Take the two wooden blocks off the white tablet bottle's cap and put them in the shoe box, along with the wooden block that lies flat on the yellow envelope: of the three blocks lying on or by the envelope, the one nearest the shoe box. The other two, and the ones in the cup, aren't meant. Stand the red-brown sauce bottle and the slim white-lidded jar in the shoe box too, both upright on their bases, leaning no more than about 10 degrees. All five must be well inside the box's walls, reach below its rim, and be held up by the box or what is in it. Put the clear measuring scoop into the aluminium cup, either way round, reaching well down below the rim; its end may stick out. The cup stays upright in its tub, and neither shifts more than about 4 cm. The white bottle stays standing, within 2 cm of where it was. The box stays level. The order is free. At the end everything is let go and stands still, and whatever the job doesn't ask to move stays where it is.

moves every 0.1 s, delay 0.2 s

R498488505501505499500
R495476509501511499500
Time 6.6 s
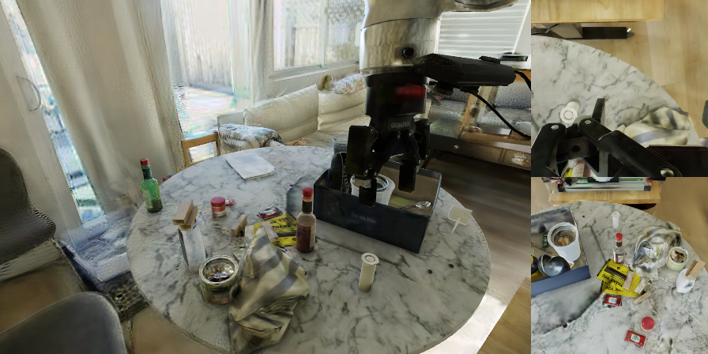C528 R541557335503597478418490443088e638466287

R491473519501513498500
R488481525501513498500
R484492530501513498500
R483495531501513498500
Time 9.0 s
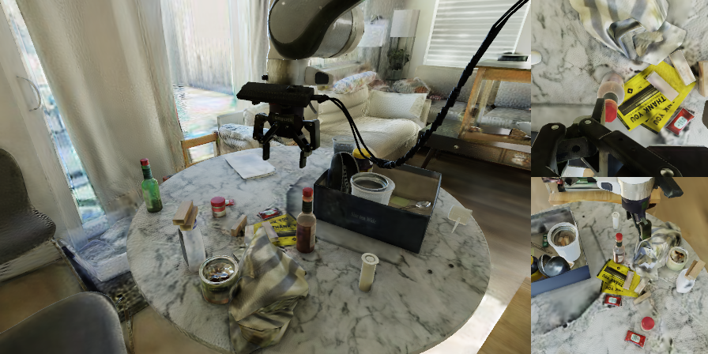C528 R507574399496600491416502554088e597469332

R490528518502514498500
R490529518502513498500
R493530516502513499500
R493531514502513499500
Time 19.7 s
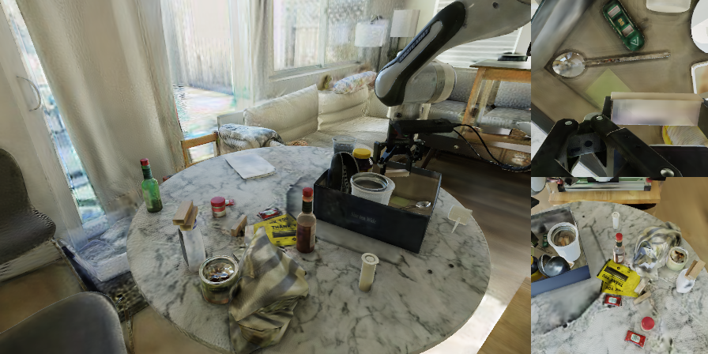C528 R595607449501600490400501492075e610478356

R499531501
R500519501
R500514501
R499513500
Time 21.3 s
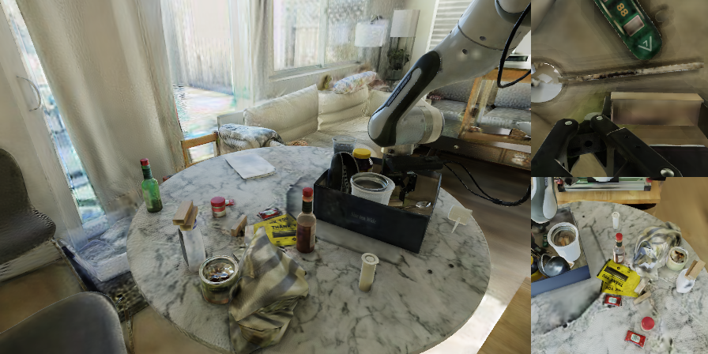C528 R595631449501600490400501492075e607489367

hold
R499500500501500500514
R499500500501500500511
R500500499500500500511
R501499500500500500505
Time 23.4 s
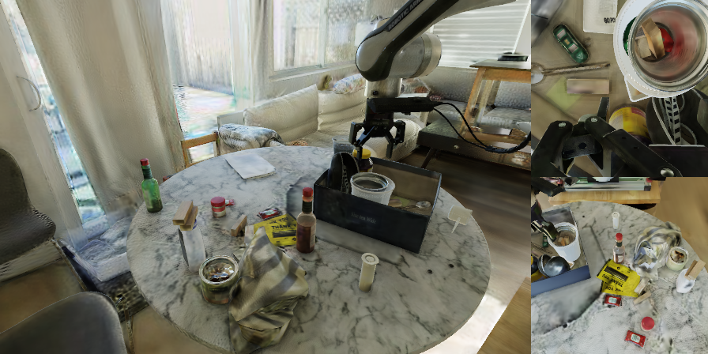C528 R572588440501600492400500493082e608470342

R471494486501501500500
R471495487
R471496486501501499500
R471496487
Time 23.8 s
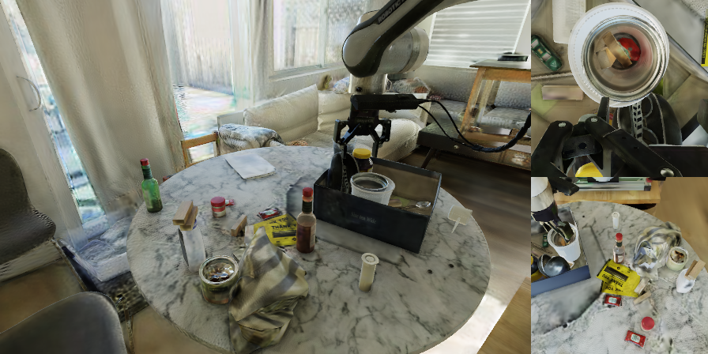C528 R560584434500600493400500494082e606469339

R470496487501500499495
R470496488501500500495
R471497488501501500495
R471498488
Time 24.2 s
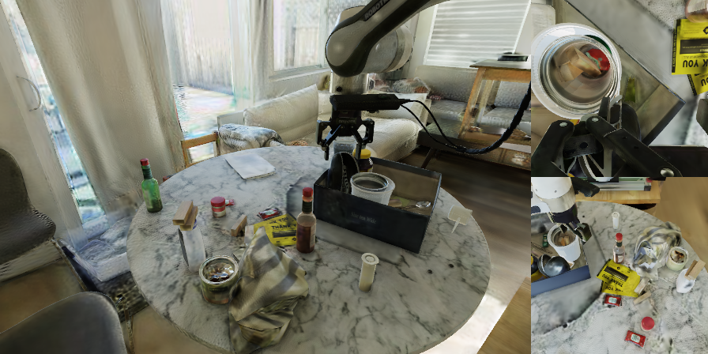C528 R547583428501600494400500494078e603469337

R470498488
R469498488
R469498488501501499500
R470499488
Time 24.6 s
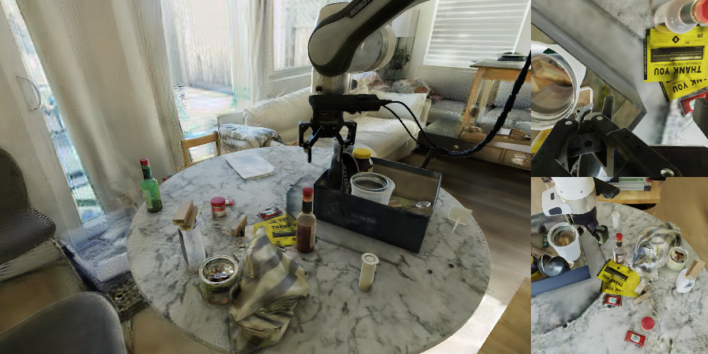C528 R534581422500600495400500495075e600469337

R470500488
R470500488
R470499489501500499495
R470499488502501499495
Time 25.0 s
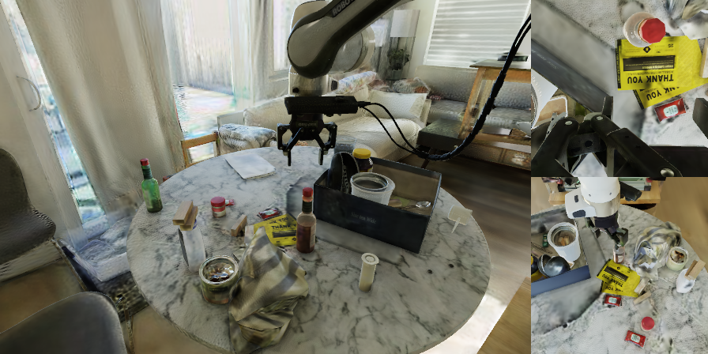C528 R521581416500600496400500495075e597471337

R469500488
R469501488
R469501489
R470500489
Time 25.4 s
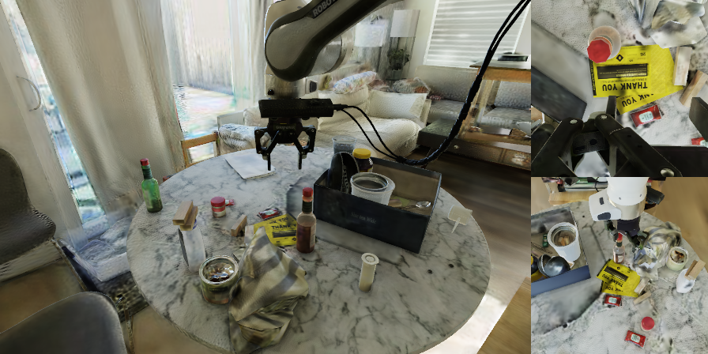C528 R508580410501600497400500496070e592473337

R469500488
R469501488501501500500
R469501489
R469501489
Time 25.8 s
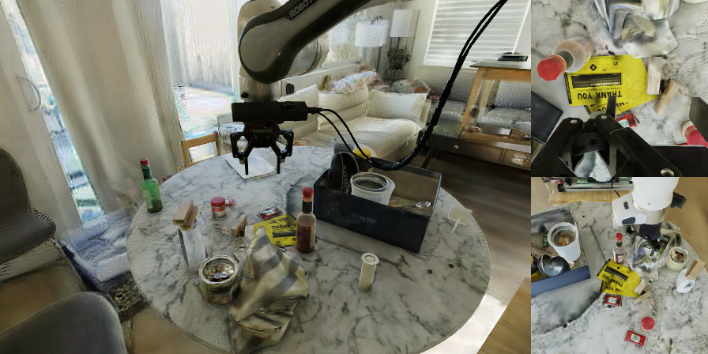C528 R495580404500600497400500496070e586476339

R469501489501501499495
R469502488502501499495
R469502488502500499495
R469501488
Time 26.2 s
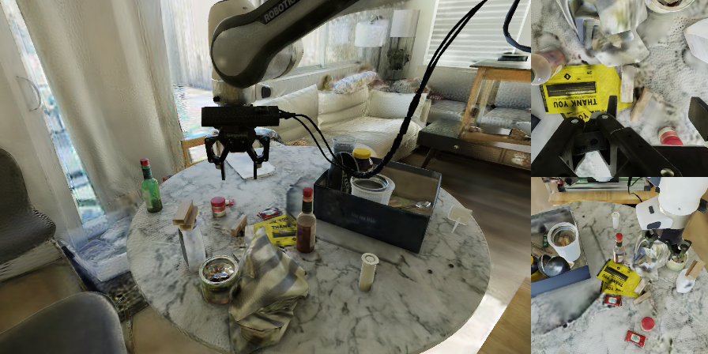C528 R482581399500600498400500497067e580480340

R469501489
R469502489501501500500
R482501494
R485501495
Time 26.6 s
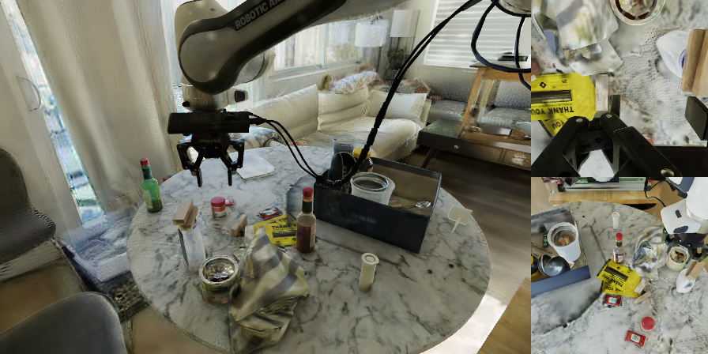C528 R469581393500600499400500497063e573486340

R484500496
R480502493
R487503496
R492501499
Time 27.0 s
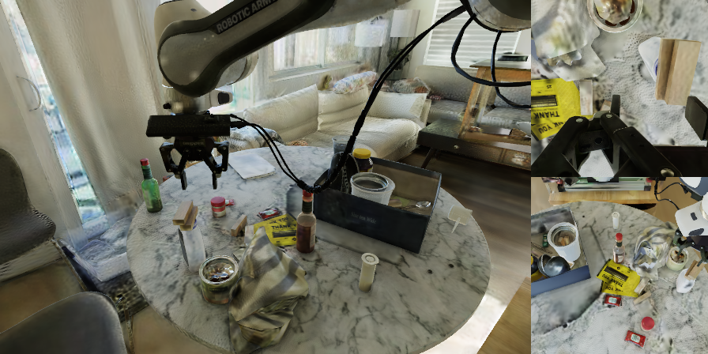C528 R461581390500600500400500498063e568489340

R492500498
R490501496
R491502497
R493501499
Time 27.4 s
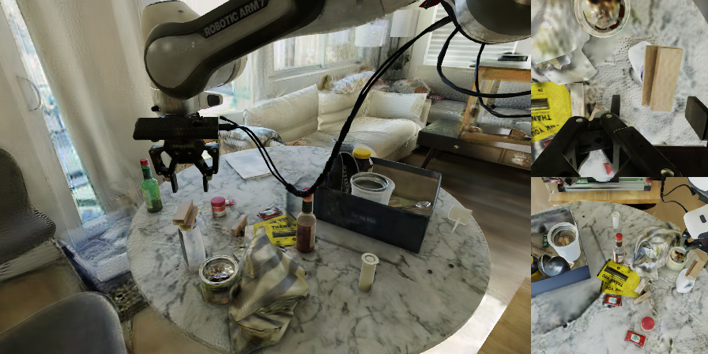C528 R457582388500600500400500498063e565493340

R494501499
R493501498
R495501499
R497501500
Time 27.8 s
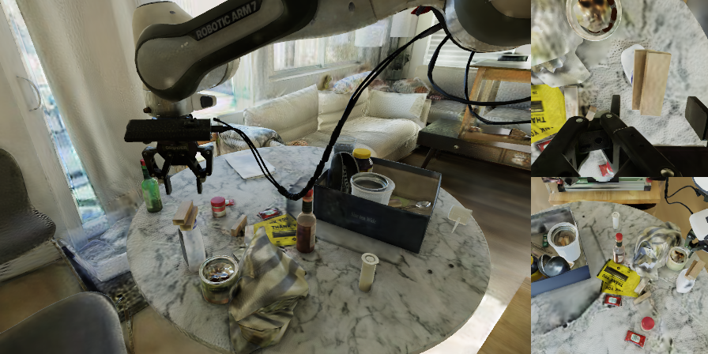C528 R454582387500600500400500498063e563495340

hold
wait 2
R500512502501502500500
R500523502501503500500
R499519501
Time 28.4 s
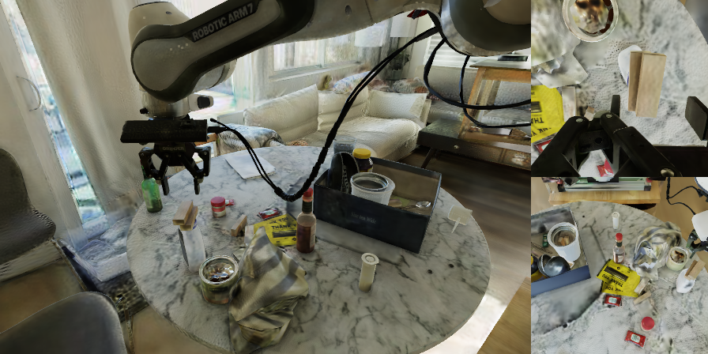C528 R453583386501600500400501498063e562496340

R499514501
R500511500
R501517500
R499516501501501500500
